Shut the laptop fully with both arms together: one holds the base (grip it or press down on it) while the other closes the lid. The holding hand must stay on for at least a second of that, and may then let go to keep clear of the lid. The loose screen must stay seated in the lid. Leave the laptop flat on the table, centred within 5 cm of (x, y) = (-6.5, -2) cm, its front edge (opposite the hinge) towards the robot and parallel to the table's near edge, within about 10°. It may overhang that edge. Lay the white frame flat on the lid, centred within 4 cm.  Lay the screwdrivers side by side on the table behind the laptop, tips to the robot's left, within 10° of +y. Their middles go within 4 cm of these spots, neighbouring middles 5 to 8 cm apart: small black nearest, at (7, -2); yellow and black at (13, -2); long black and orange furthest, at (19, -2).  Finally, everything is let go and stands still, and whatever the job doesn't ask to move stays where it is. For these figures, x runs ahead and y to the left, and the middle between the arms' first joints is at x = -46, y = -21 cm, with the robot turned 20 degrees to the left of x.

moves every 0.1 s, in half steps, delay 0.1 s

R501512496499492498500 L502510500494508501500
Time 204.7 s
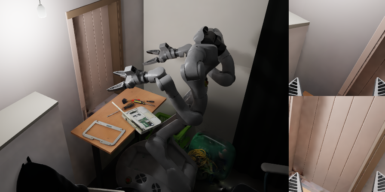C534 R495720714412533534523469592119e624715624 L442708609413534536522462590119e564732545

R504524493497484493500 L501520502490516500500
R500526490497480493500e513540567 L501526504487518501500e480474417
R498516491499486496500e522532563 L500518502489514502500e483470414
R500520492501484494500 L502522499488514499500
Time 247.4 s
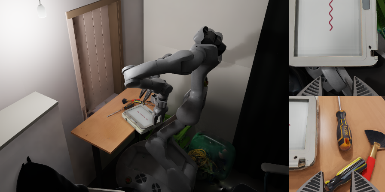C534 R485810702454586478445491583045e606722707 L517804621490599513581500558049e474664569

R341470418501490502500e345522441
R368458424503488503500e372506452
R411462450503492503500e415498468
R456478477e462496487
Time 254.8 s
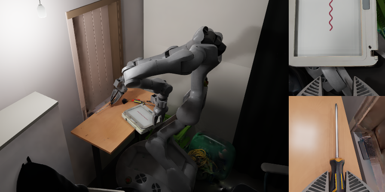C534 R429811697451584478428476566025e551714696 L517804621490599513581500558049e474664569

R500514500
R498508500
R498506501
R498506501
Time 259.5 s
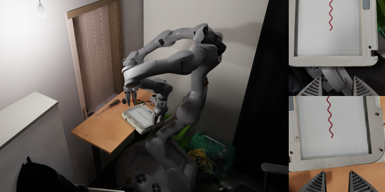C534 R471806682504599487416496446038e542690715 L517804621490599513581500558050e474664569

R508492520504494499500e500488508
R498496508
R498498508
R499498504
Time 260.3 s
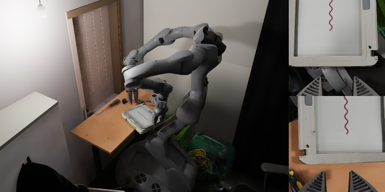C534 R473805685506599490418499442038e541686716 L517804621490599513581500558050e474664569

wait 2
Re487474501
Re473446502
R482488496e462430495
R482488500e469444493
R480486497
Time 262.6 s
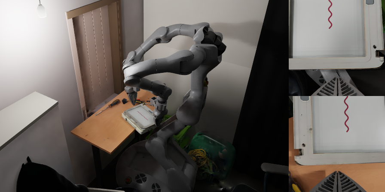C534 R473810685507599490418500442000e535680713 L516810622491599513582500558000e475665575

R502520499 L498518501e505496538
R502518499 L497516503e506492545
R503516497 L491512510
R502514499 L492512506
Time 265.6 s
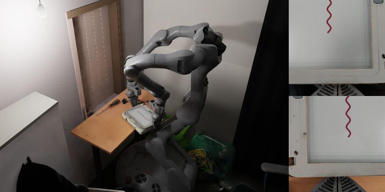C534 R475817683506599491418500442000e536684711 L514818624491599513582500558000e479662592

R503502495
R503502495
R505502497
R505502497
R506500493 L497498505
R509498490 L494496509
R506494491 L494488509
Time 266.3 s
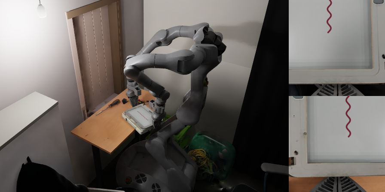C534 R475817683506599491418500442000e536684711 L514818624491599512582500558000e479662592

R504488491 L494480509
R506486493498502500500 L492476508502502500500e502472511
R510486494498506500500 L488478506501504502500e502470511
R514492495498512500500 L479486501503512503500
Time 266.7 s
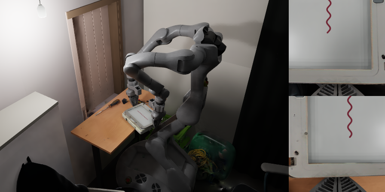C534 R475815683506599491418500443000e536682713 L514815623492599512582500557000e479658593

R515496495498516500500 L474492496504516501500
R517500496498518500500 L469494493502518500500
R517500496498518500500 L465496492501516502500
R515498495499516498500 L468498497501514502500
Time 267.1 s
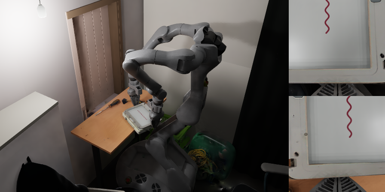C534 R478815683504599490412499452000e538680717 L511814621493599513588500548000e478654593

R517498496499516498500 L470498497503516503500
R518498494498518500500 L468496497503518503500e491488477
R516498491498514500500 L472496498501514502500e490490473
R516498493498514500500 L471496499502512500500
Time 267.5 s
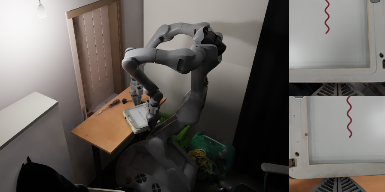C534 R480815684503599490407499462000e540678720 L506814618494599513593501537000e478651591

R516498493498518500500 L469496499504516501500
R516498491496516499500 L467498499503514503500
R517498490497516497500 L469498501502514500500e493492478
R515498487498518500500 L469496499502516500500e492492472
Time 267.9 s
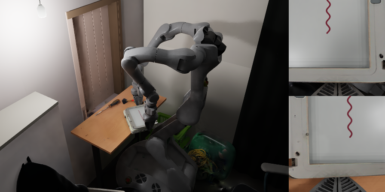C534 R483815684503599489404500473000e542678722 L501814616496599514596500528000e477649589

R513498487498514500500 L471496499502514500500
R515496487498514500500 L471496501502514500500
R514496485498516500500 L467498501503516503500
R514496485498516500500 L471498501503514503500e492498472
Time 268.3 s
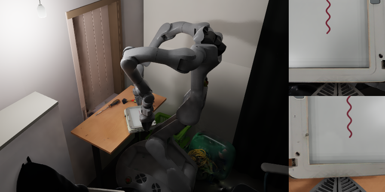C534 R486815683501599490401499483000e544677724 L496814614498599514599500517000e476647585

R514496485498516500500 L472496504502514500500e492498465
R514496485496516499500 L473498502502516499500
R512496484496514499500 L475498502502514500500
R514498483498516500500 L472496504502514500500
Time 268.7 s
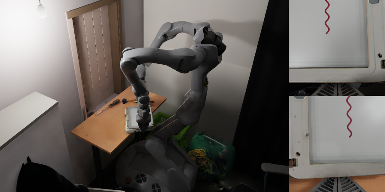C534 R488815683500599489400499494000e546677725 L491814612499599515600500506000e475646581

R517500481498518500500 L470498503502516500500e495498476
R517500481496514499500 L472498504504514501500e493502468
R517500481496514499500 L476498505504512501500
R518498477498516500500 L476498505502516499500
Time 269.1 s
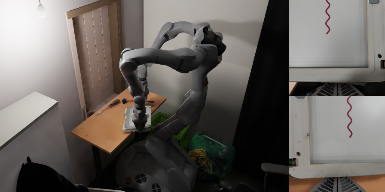C534 R490815682498599489400499505000e548678726 L486814611500599515600500495000e475646579

R515498479498514500500 L476498505502516500500
R515500479498514500500 L473496508502516500500e497502479
R515500479498518500500 L475496509502516499500e496504474
R515498479497514497500 L478498507502512499500
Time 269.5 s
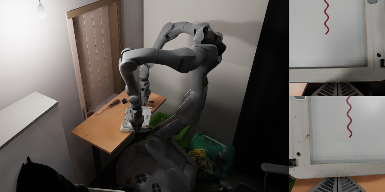C534 R492815680497599490401498516000e549679727 L480814610502599514599500483000e475645578

R516498477497514497500 L482500508502514499500
R514498476498516500500 L479500510502516499500
R513500478498514500500 L481498510504514499500e498506483
R515500479498514500500 L482498514504516499500e497506479
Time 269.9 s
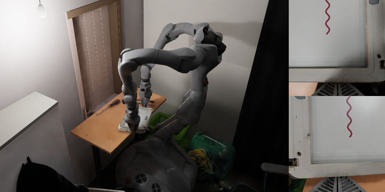C534 R495815677496599490404499527000e550681727 L475814609504599514596500473000e475645576

R512500476498516500500 L481498512502516499500
R512500476496514499500 L486500509502512499500
R513500478498516500500 L487498513502514499500
R514498476498518500500 L485500513502518499500
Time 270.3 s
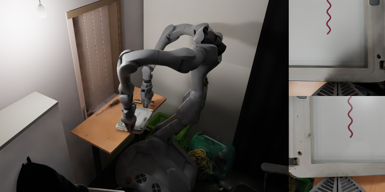C534 R497815675495599490407499537000e552684727 L469813610505599514593501464000e474646575

R512500476498514500500 L489500514502516499500e498510489
R512500476498514500500 L488500516503516497500e497512485
R510500474498516500500 L487502511503516497500
R508500475498514501500 L491500512503512497500
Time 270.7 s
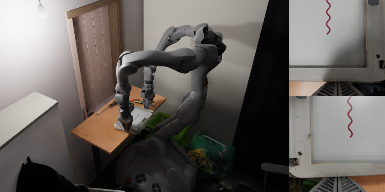C534 R499815672494599491412499548000e553688726 L464813610506599513588501453000e474647574

R509502478498512500500 L494502515503514497500
R510502476496514499500 L492506515503516497500
R507506479498512500500 L497510514503512497500e499518498
R504508482498508500500 L506512512503508497500e497520493
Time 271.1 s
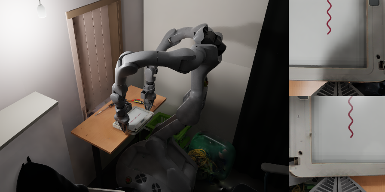C534 R500815669493599491417499556000e555691725 L459814611507599512583501445000e474649576

R505506489e494496499 L511512507
R499504494e493490503 L511512505
R494500501 L510510502
R495500505 L509508498
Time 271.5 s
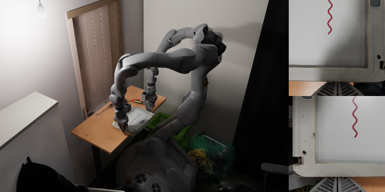C534 R502817667494599491418500557000e555692724 L458816612508599513582501443000e474651575

R498498510 L508504494
R499498512 L504500491
R503490515500500500540 L503490488500500498540
R507482516500500500540 L500480484498500500540e498484473
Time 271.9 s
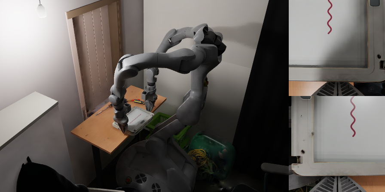C534 R502816668493599490418500558005e556691725 L458815612509599514582501443005e474652574

R505482515502500500534 L499480485498500500533e498486473
R505480515502500500510 L499480485500498500509
R505474515e497472514 L501476486
R501478513e493474511 L501482488
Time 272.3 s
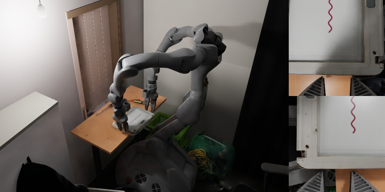C534 R504813669493599490418500557042e557689727 L458811610509599514582501443042e474648570

R491476510 L500482490
R496472509 L503478486
R500480510 L503482488
R497490512 L502494490
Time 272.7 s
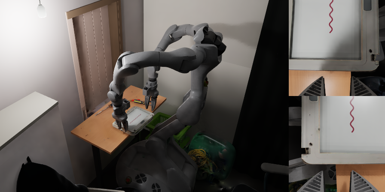C534 R504808670493599490418500557042e557685729 L457806610508599515582502443042e474645568

R498496508 L504502491
R498498508 L507504489
R499498506 L506504491
R499498506 L506504491
R499500506 L506504493
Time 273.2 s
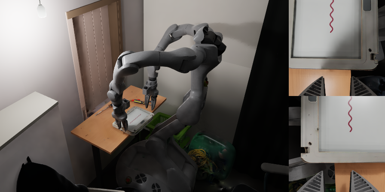C534 R504807671493599490418500557042e557685730 L457806609508599514582502443042e474644568

R499500504 L505502495
hold
hold
hold
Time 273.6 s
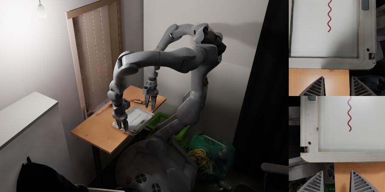C534 R504807671493599490418500557042e557684730 L457806609509599514582501443042e474644567

hold
R496500509500486500500 L494490499503496497500
R492500519500470502500 L490478498507492496500
R489496512498478501500 L488482499507492497500
R486492509497478503500 L487480501509490498500
R488496516497468503500 L489476502509488496500
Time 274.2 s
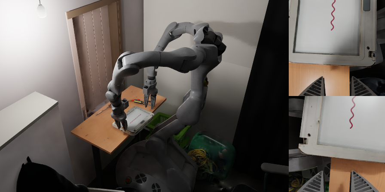C534 R503808674494599489411499545042e556680731 L456803608510598517584501446042e474643563

R491496510498478501500 L494480501507492497500
R485494511498478501500 L493480503507492497500e505498460
R490498518498468501500 L491474502511490496500e507498450
R489496512498476501500 L492484498507492497500
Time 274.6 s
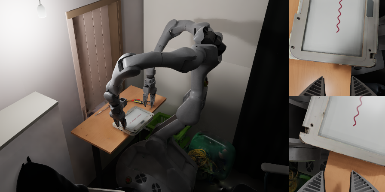C534 R502808677495599487404499528042e556675733 L454799607511597523588502452042e475641558

R487494511499476504500 L492482500507492497500
R490498516500468502500 L489474502509490498500
R493498511498478501500 L491480502509492498500
R489496512498476501500 L491480502509492498500
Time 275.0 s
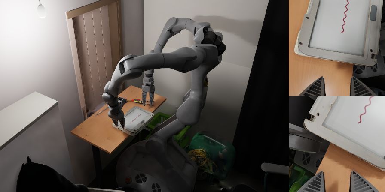C534 R500807680496599485401498510042e556671734 L453796606510596528590503457042e476641551

R494498517498468501500 L489474502509490496500
R493498511498476501500 L489480502507492497500
R493498511498476501500 L487478501509490498500e510502465
R494500519500468502500 L488474499509488496500e514502456
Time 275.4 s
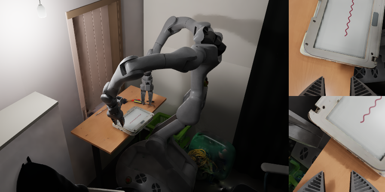C534 R498807683498599483400496493042e556669734 L451792606511594533592503462042e477640547

R495498513500476500500 L490482500507492497500
R497498512498476500500 L488482499506492499500
R496500518498468501500 L485474501509490498500
R499502514500476500500 L491478502509492498500
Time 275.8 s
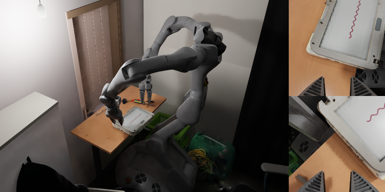C534 R496806686500598482403495475042e555668734 L450789605510592538595503468042e479640541

R497500514500476500500 L490480500509492498500
R495500519498468501500 L487474501509490496500
R498500516498476500500 L487480501507492497500
R501502515500476500500 L485480501508492500500
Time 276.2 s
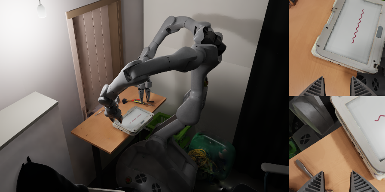C534 R495806690501598481410493458042e553667733 L448785605510590543596502473042e481640536

R500502516500470500500 L486476499509490498500
R503502513498476500500 L490478500507490497500
R503504513498478500500 L487480501507492497500
R503506513500474500500 L489480502509492498500
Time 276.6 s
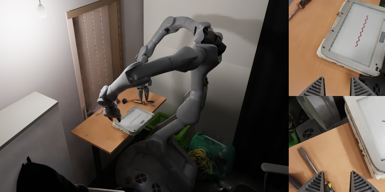C534 R493806693504598481418492444042e551668732 L447782604509588547598501479042e483640533

R501504513498474500500 L487478501509492498500e514504475
R502504511498476500500 L488478499507492497500
R502504511498478500500 L488482497506492499500
R501504506498480500500 L490486498506492499500
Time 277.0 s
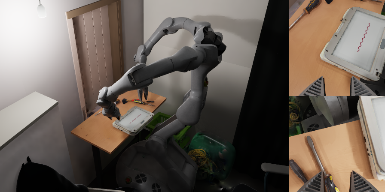C534 R492806696506598482428492431042e549669730 L445778604508585552599501484042e485640529

R501502506498482500500 L492484500507492497500
R501502502500488500500 L495488503504496499500
R501504502500488500500 L493492503
R501504502498486500500 L495496503
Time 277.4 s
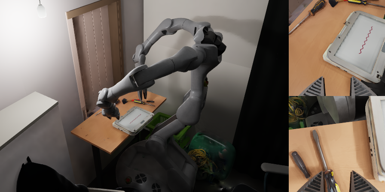C534 R492806698507598482435491424042e547670728 L444776604507584554599500487042e487640526

R501502504498484500500 L497496503
R503502503500486500500 L497496503
R503502503500488500500 L497498503
R501502502498488500500
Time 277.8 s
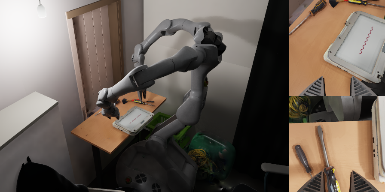C534 R491806700508598483443491419042e545671727 L444776604507584554599500487042e487640526

R504502501498490500500
R504504501498492500500
R503504503498490500500
R503504503500488500500
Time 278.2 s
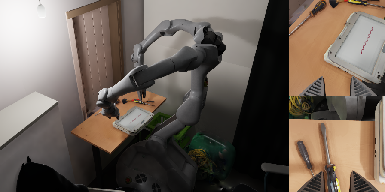C534 R490806701509598482448490415042e544672726 L444776604507584554599501487042e487640526

R504502501500488498500
R504502501499490498500
R503502503498490500500
R505504503500488500500
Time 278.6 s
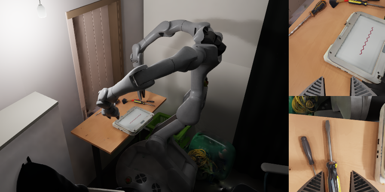C534 R490805702510598483454489412042e542673724 L444776604507584554599501487042e487640526

R504504501500490500500
R505502497
R507502497
R507502497
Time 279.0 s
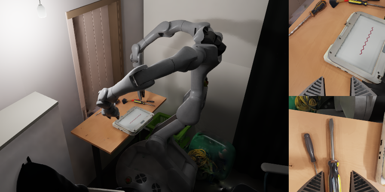C534 R490806703510598484458489410042e542673723 L444776604507584554599501487042e487640526

R505502497
R505502497
R505502497
hold
hold
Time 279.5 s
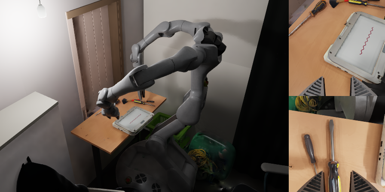C534 R490806702511598483458489410042e542673723 L444776604506584554599501487042e487640526

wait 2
R501504504500498500494
R501506506500494500494
R499516504
R498522500
R500528500
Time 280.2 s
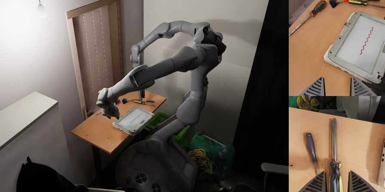C534 R490808703511598484460489409036e541675722 L444776604506584554599501487042e487640526

R500528500
R502516499
R502514499
R500516500
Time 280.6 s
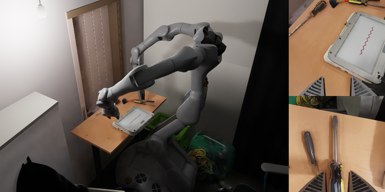C534 R490812703511598484461489409036e540679719 L444776604506584554599501487042e487640526

R500516500
R500510498
R500508500
R500508500
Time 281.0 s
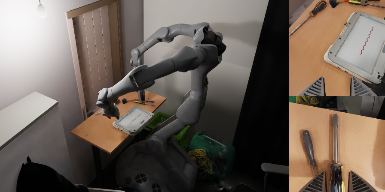C534 R490815703511598484461489409036e540681718 L444776604506584554599501487042e487640526

R500510500
R500510500
R500510500
R500506500
